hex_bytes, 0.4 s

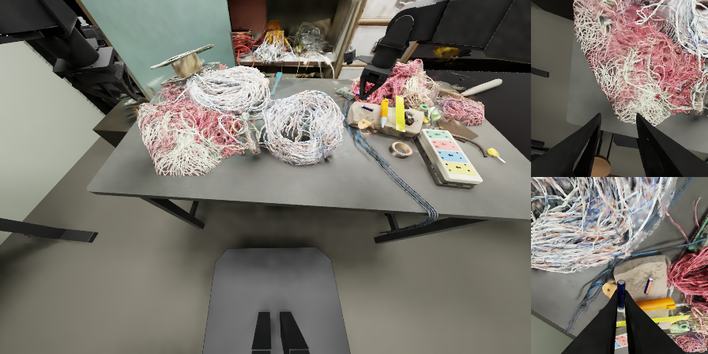R 320 288 484, 0 100 1, 59 0 81, 9. L -373 219 376, -3 99 17, 98 -1 20, 49. Base. Camera 396, -1 86 51, 100 1 0

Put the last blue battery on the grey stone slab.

6CE9408FF80880C939F3F800800800800800800805800800800
